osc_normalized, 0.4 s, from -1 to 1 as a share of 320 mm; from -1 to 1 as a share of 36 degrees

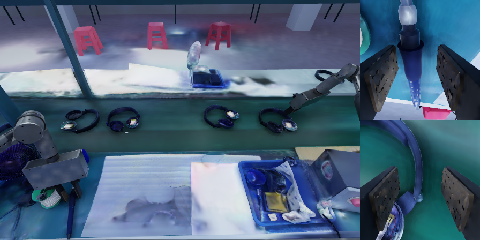R 772 -578 49, 33 15 -93, 40 -92 0, 40. L 345 377 26, -26 -7 -96, 31 -95 -1, 36. Base. Camera 81 0 623, 74 0 -68, 0 -100 0

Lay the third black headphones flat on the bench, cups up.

[0.000, 0.000, 0.000, 0.000, 0.000, 0.000, -0.03, 0.129, -0.016, 0.168, -0.016, -0.024, -0.005, 0.07, 0.000, 0.000, 0.000]
